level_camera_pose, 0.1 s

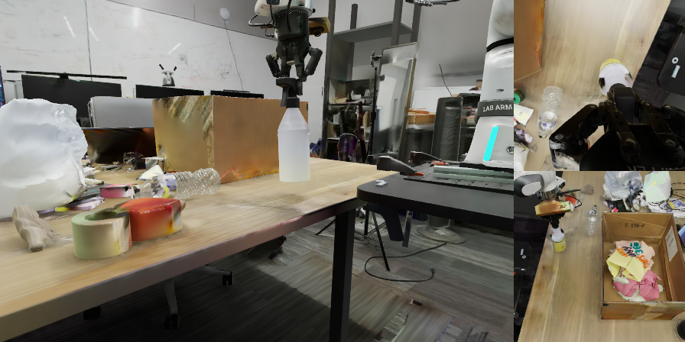R 86 -62 738, 2 100 -2, 86 -3 -51, 26. Camera 199, 0 18 98, 100 0 0
R522484435502600498586497449026

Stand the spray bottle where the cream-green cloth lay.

R528483443500600500584500445000
